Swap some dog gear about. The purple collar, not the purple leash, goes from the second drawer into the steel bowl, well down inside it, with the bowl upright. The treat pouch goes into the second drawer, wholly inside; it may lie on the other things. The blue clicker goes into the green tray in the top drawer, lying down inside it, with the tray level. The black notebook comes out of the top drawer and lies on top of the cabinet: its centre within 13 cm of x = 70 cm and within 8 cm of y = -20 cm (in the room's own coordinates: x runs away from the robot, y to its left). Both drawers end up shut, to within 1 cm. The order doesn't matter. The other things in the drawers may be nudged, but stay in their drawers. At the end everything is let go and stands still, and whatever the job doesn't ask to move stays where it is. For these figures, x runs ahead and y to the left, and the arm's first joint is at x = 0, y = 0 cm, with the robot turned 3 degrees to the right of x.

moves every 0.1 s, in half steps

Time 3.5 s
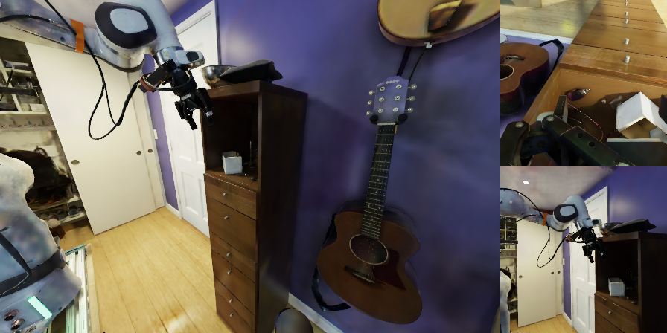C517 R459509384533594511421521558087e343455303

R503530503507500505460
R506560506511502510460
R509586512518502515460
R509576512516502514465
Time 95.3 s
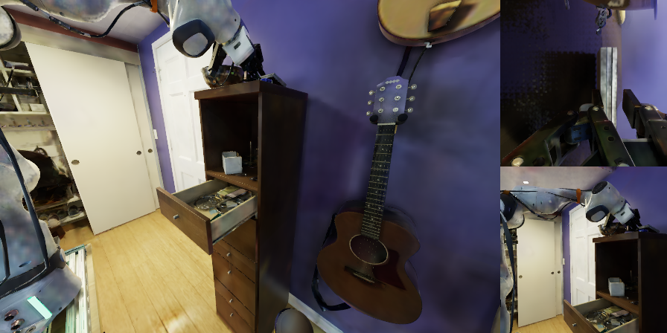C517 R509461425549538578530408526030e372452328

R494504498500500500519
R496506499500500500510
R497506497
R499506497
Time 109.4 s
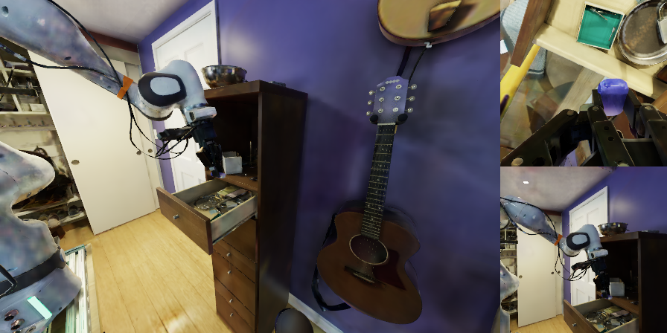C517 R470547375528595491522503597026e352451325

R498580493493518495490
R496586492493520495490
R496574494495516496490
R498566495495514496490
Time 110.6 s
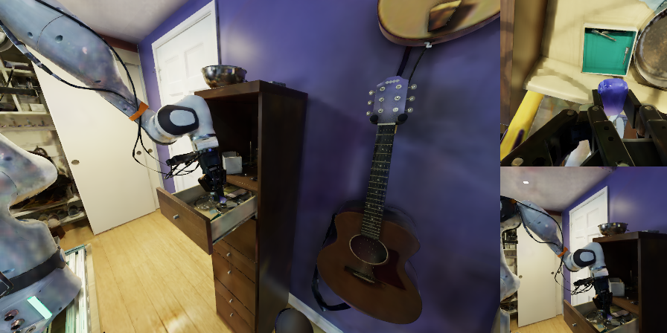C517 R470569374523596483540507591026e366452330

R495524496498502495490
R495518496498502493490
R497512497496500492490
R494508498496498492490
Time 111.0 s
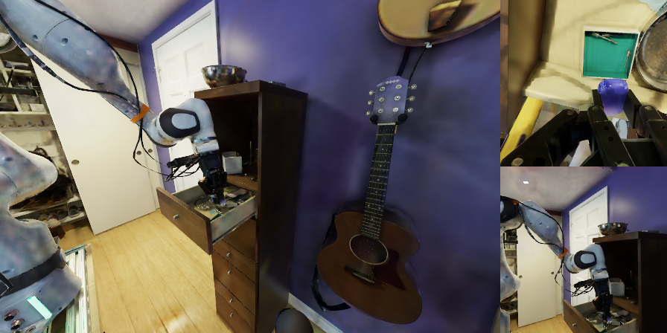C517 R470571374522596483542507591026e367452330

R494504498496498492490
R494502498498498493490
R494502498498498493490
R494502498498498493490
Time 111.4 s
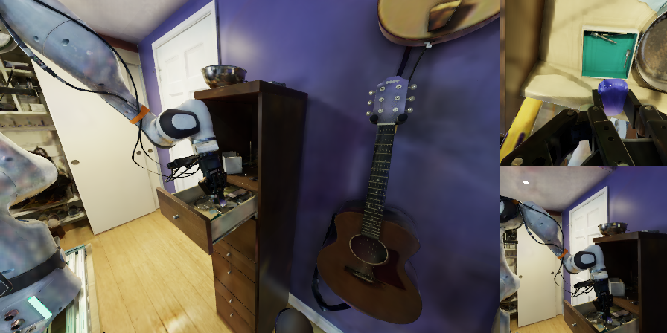C517 R470572375523596482542507591026e367452330

R493500495
R495498496
R496494494
R498492495
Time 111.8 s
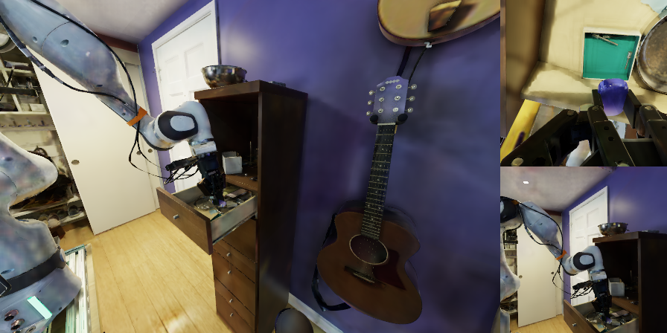C517 R469572374525595482541506591026e367452330

R499494497
hold
hold
hold
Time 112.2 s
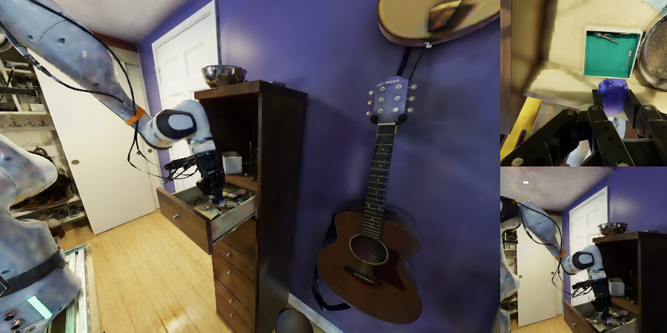C517 R469571374526595482541506591026e366452330

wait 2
R504530501499502502490
R506556502499504502490
R506556502
R508566507
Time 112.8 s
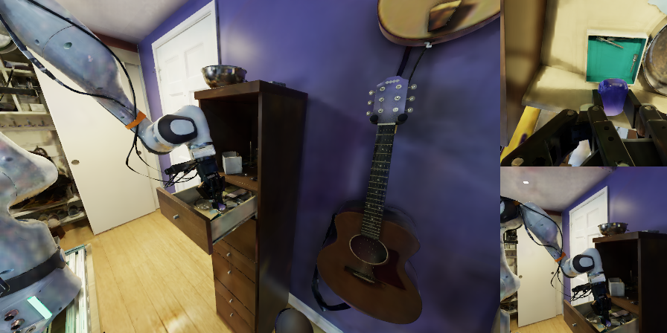C517 R469576373526595481542507590026e369452331

R510564508501504503490
R510562508
R508550507
R508544507
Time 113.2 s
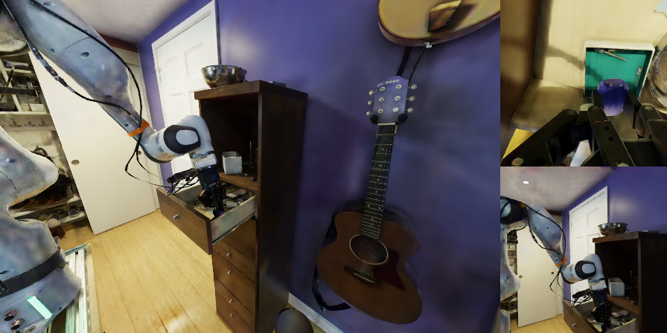C517 R469584373525595480543507590026e375453332

R508536507
R508532507
R508528507502504501490
R509528505
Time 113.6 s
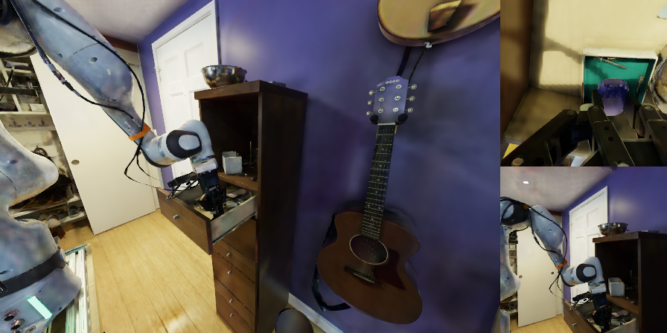C517 R469587374525595480544507590026e378454332

R509528505
R509530503
R509526503
R509522503
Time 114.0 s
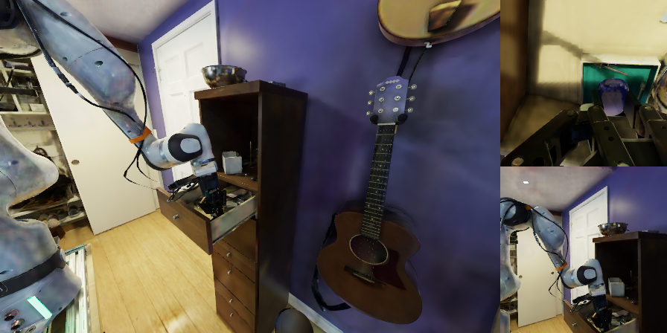C517 R469590374525595480544507589026e380454332

R511516504
R511510504
R511508504
R511508504
R511508504
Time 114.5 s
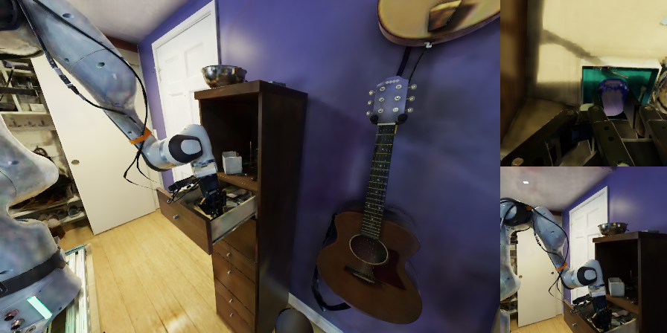C517 R469591374525595481545507589026e381454333

R511508504
R511506504
R508504503
R503502503
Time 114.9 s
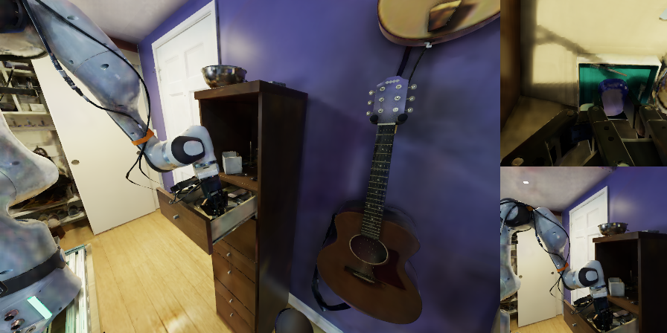C517 R471592374524595481545506589026e382455333

hold
R497498503
R497496501
hold
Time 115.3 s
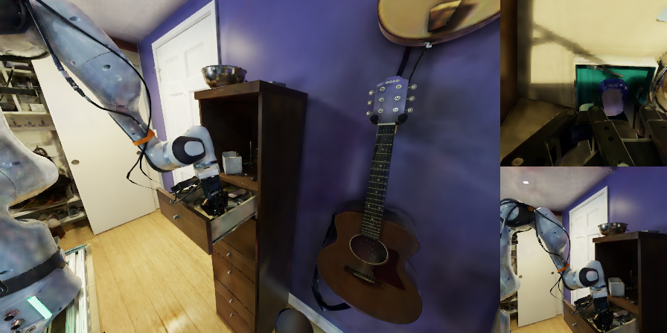C517 R471592374524595481545506589026e383455333

R499496497
R499498497
R499498497
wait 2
R499498497498500499514
R499498497498500499511
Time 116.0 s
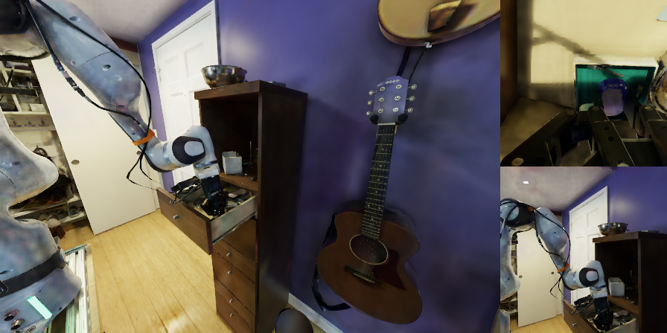C517 R471592374525595481545506589029e383455333

R499498497498500499511
R499498497
R499498497
R499498497
R499498497
R499498497
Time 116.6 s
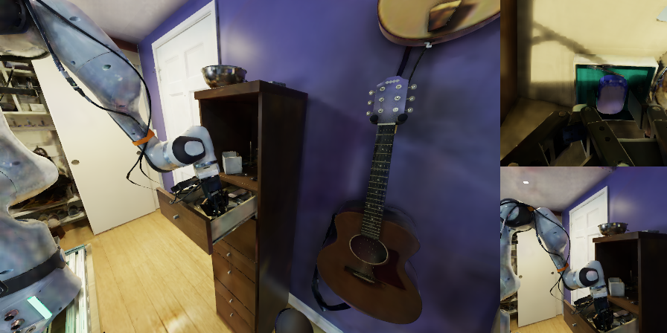C517 R471592374525595481545507589037e383455333

hold
hold
hold
R496468501502498501500
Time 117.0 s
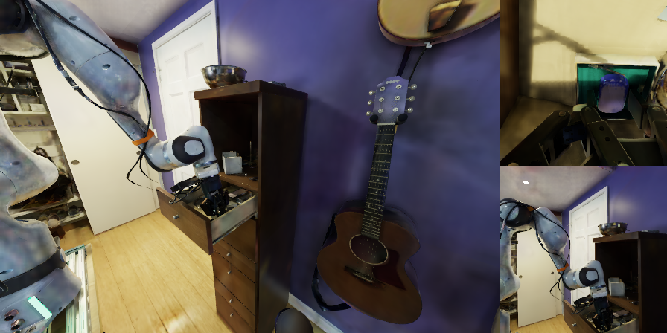C517 R471591374525595480545507589037e382455333

R491438501502496501500
R483398500507482505500
R472370501510468508500
R463354495514456509500
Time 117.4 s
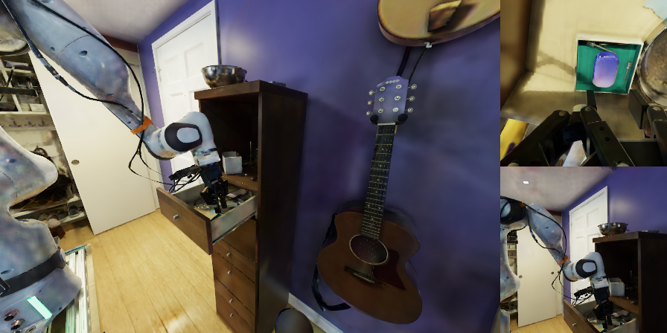C517 R471578375525596485537505593037e372453331

R455350488516448508500
R460398488513462507500
R466446488509476503500
R475488493505488504500
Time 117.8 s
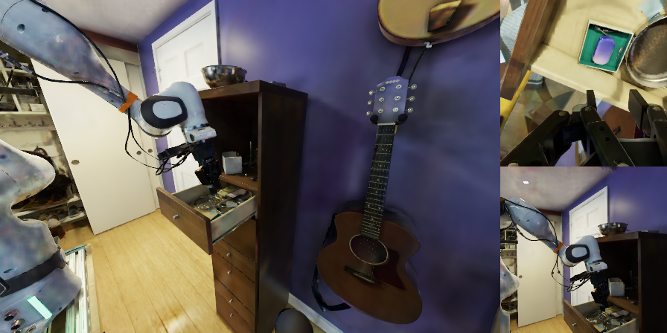C517 R468560374526596493521501598037e356451326

R482512498504492506500
R487518500504494506500
R491514501504496506500
R497510503505498504500
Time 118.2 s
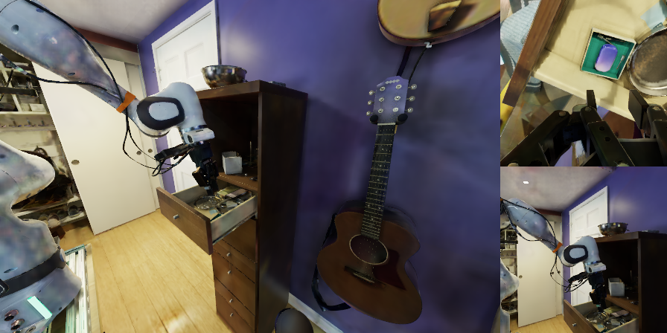C517 R465562373524597494519501598037e354451325

R501504503
R503502503
R506502502
R506502502
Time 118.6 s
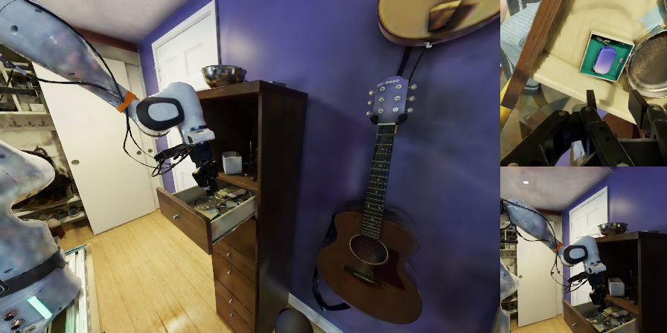C517 R465562374523597495519500598037e354451325

R504502501
hold
hold
hold
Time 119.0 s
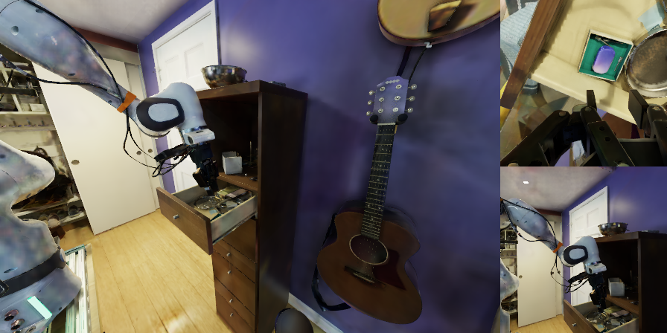C517 R465562374523597496519500598037e354451325

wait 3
R483498475499488504500
R466496452499478508500
R455492437499472508500
R440486425500468511500
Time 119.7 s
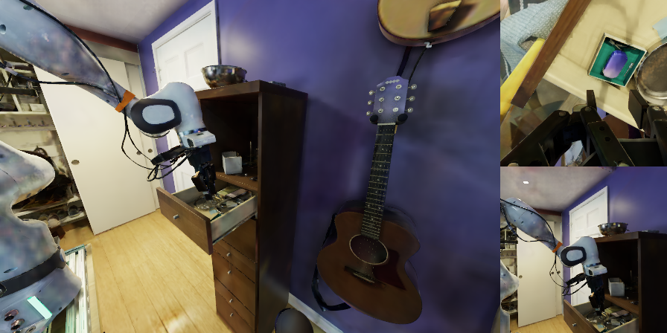C517 R464564368520598498509500600037e352451323

R426482422500464513500
R424480428500466511500
R422482427500464511500
R419486429500462513500
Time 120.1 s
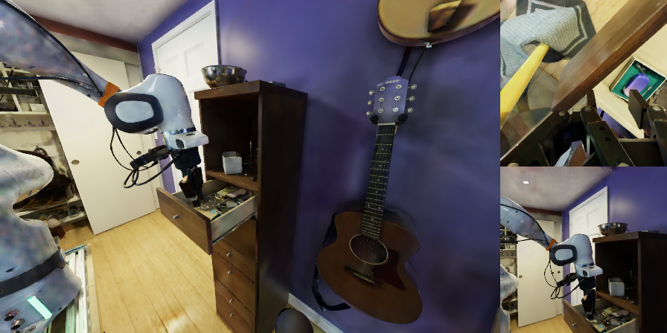C517 R456562356514599501492501600037e344453317

R426490435500466511500
R437518450501466509500
R446546461500464506500
R456554474500470506500
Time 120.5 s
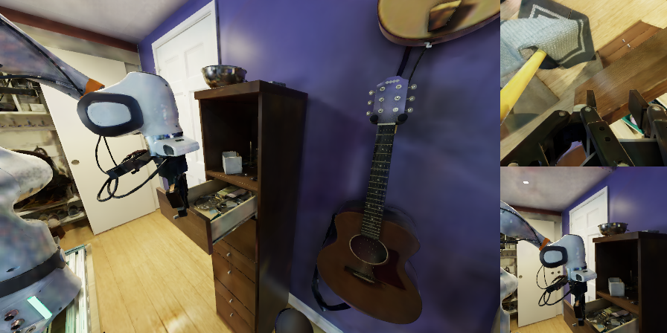C517 R449566348509600503475499597037e338454312

R479564494499472502500
R498570512501472496500
R513554528502476494500
R521538537502478494500
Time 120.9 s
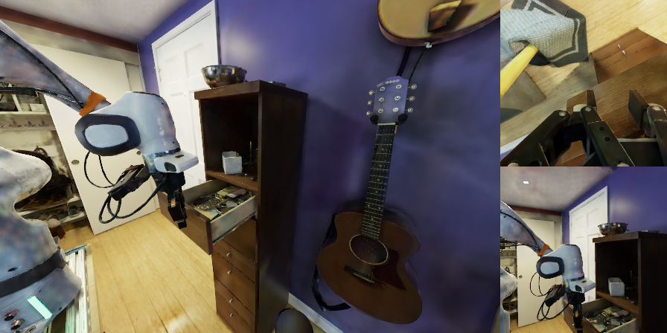C517 R448575349510599506463498593037e342454312

R526520541502482494500
R528506542503486492500
R536498553505484491500
R543494564508482488500
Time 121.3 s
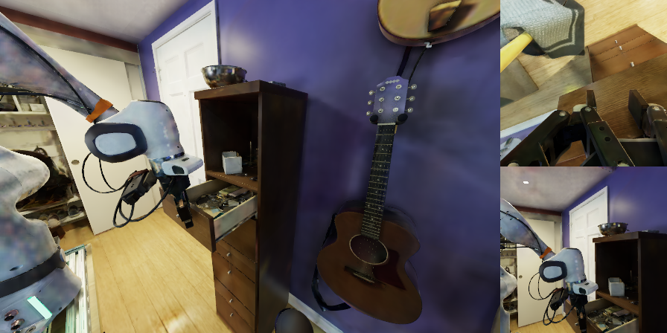C517 R450577353513599508456499590037e347452313

R554492581511478487500
R562492593512476485500
R559494585511478487500
R561494590509478486500
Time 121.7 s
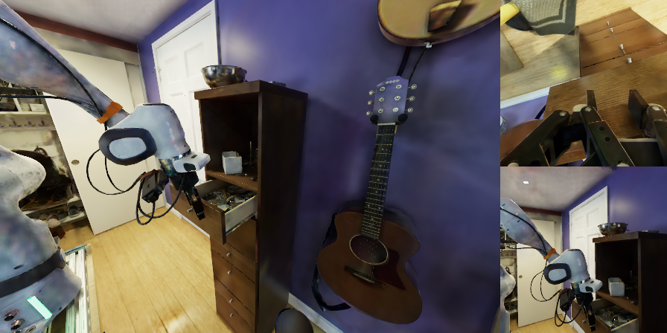C517 R457577363519597515447497585036e354451315

R563496591510476484500
R562496593510476484500
R566496596512474485500
R567496598512474485500
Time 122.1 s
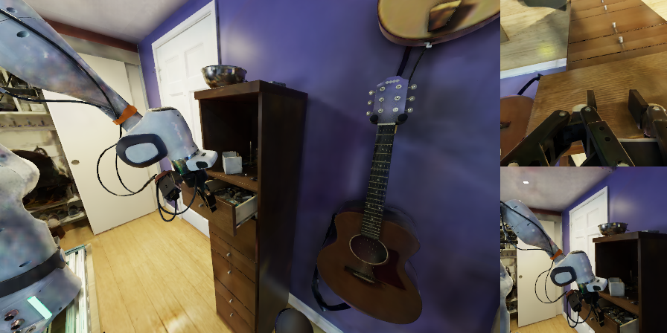C517 R464577374524594524437497578036e362451319

R567496596510474484500
R569496599509474482500
R565496598508476484500
R561494592508478484500
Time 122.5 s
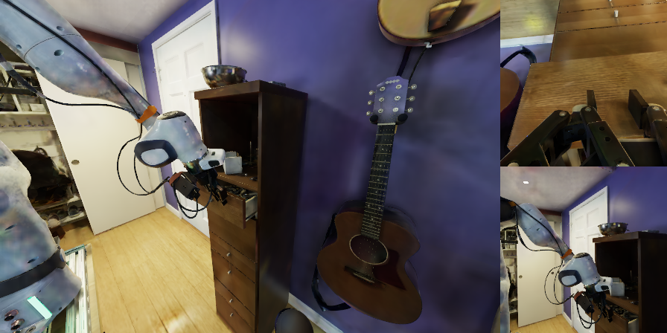C517 R471577386528590532429497570036e371452325

R551494576507482487500
R547494564503488491500
R544494554500492494500
R540492548499494496500
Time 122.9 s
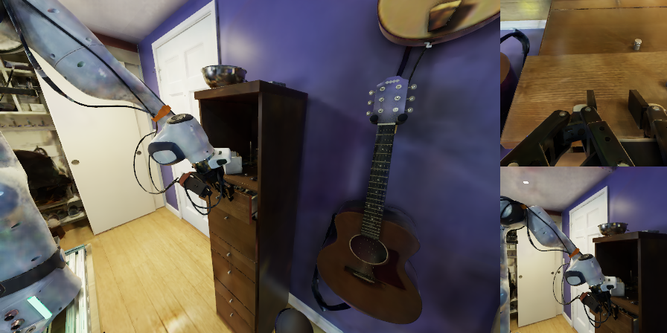C517 R476577392530589535425499566036e375453331

R535492544
R530492541
R526492539
R524492539
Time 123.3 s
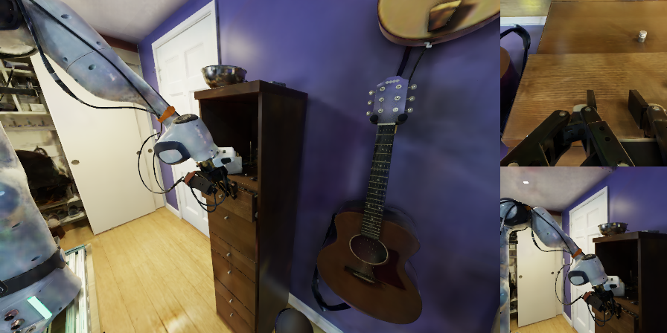C517 R479577395531589535425501566036e377454334

R519492535
R519492535
R519492535
R516492533
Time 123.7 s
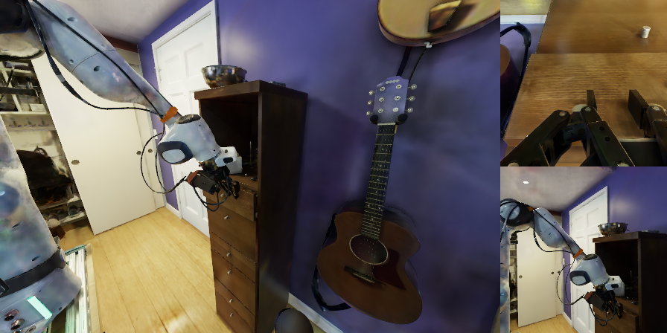C517 R481577396531589534425501566036e378454335

R513492530
R509492529
R507492528
R505492527
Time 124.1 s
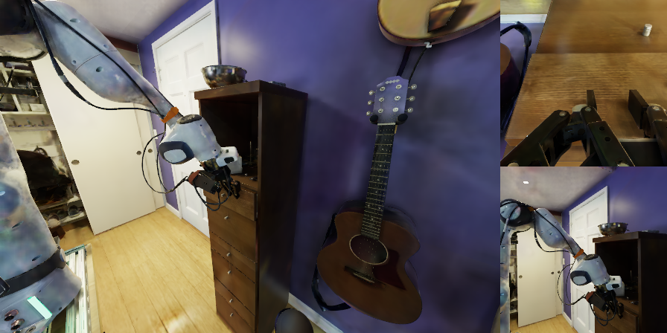C517 R481577397531588534424501566036e379454336

R505492527
R506492525
R504494518
R503498510
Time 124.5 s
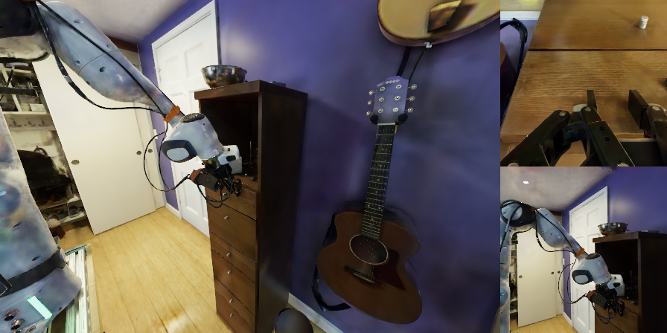C517 R482576400530588536424500565036e379455337

hold
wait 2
R482490479499500502500
R467482461497500503500
R454478445496500505500
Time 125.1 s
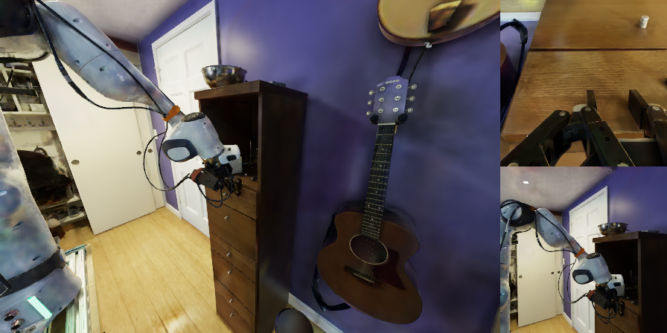C517 R482575399530589535424500565036e379454336

R451480448
R441480445
R440482447497500503500
R442484447
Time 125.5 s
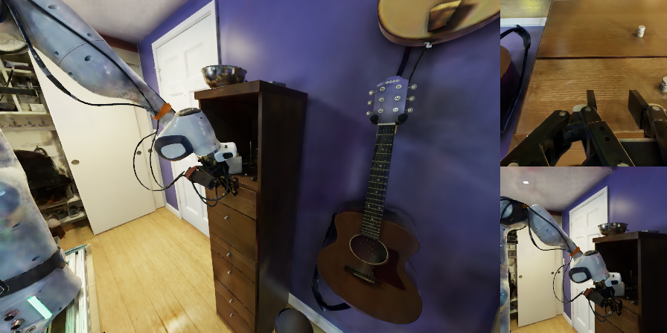C517 R479573395529589534425500566036e375453330

R445486451497498503500
R447488458
R450490463
R453490466497498503500
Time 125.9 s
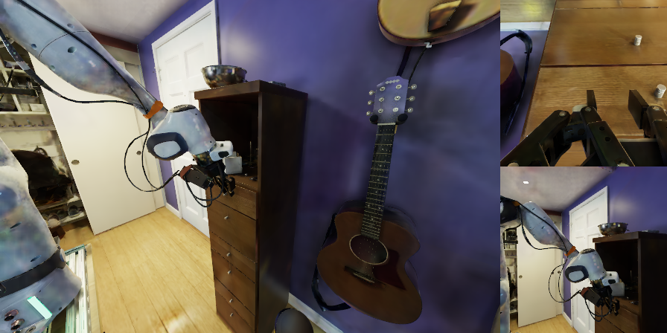C517 R476571391529590533424500566036e372452326

R455492467
R456492467
R460494471
R463496474
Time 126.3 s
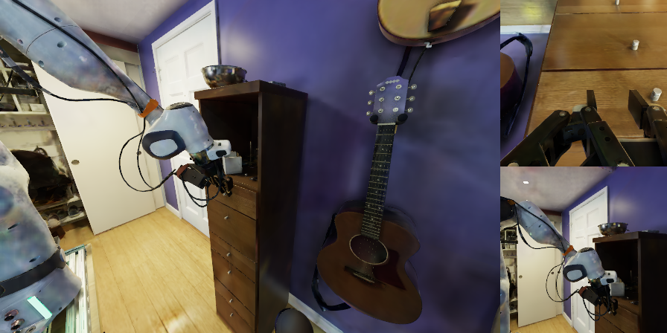C517 R474570389528590533425499566036e370452323

R465498479
R469500480
R468500482
R474500484
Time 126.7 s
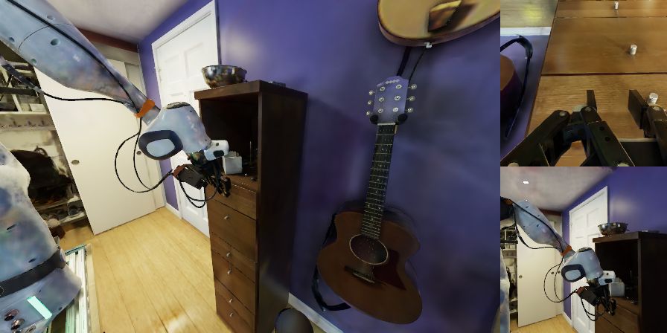C517 R472571387527591532424500565036e369451321

R481498489
R489496494
R496498499
hold
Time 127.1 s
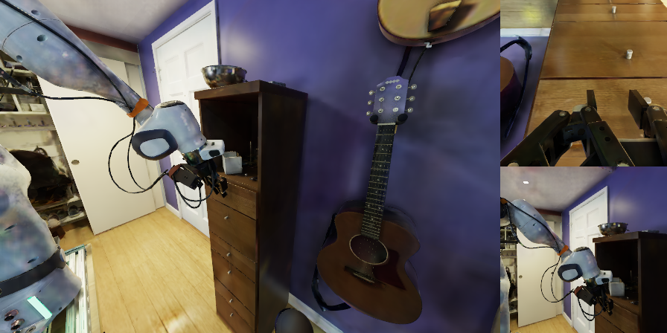C517 R469570386527590533424500565036e366451319

R504502501
R506504502
R506504502
R506504502
R506504502
R506504502
R506504502
R506502502
R506500502
